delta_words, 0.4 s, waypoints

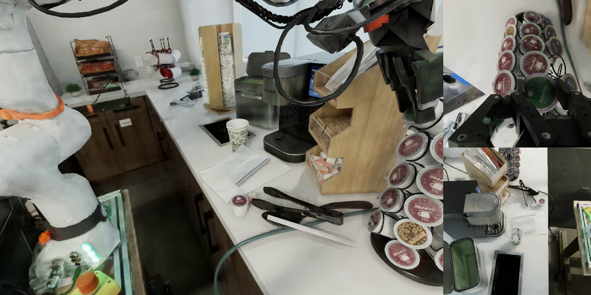R 278 139 310, 39 92 -11, 22 2 97, 45. Camera 762, -5 49 87, 100 10 0

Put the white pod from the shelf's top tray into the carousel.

R right 1 up 1 near 22 tipaway 1 ccw 15 tipright 1 close 40
